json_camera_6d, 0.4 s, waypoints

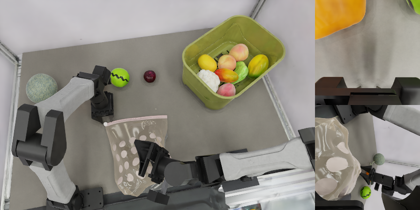R -48 134 671, -86 -11 50, -40 -47 -78, 72. L -213 67 849, -1 40 91, 99 -12 6, 36. Camera 826, 1 -38 -92
{"right": {"position": [-0.048, 0.134, 0.671], "rotation": [-0.326, 0.874, -0.361, -0.399, -0.474, -0.785], "gripper": 0.072}, "left": {"position": [-0.213, 0.067, 0.849], "rotation": [-0.134, -0.907, 0.399, 0.991, -0.120, 0.061], "gripper": 0.036}}

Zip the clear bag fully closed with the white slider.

{"right": {"position": [-0.040, 0.142, 0.689], "rotation": [-0.324, 0.879, -0.350, -0.449, -0.468, -0.761], "gripper": 0.074}, "left": {"position": [-0.214, 0.066, 0.847], "rotation": [-0.133, -0.909, 0.395, 0.991, -0.119, 0.059], "gripper": 0.036}}
